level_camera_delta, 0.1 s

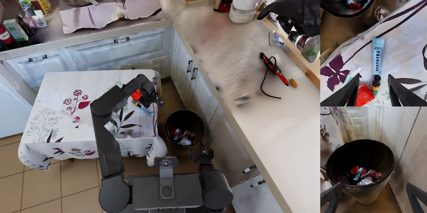R 252 1131 398, -5 34 94, 100 -1 6, 99. L -65 974 616, -2 100 2, -55 1 -83, 44. Camera 1054, 1 85 53, 100 -1 0

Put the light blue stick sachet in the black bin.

R500500500500500500500 L490546496496499498504
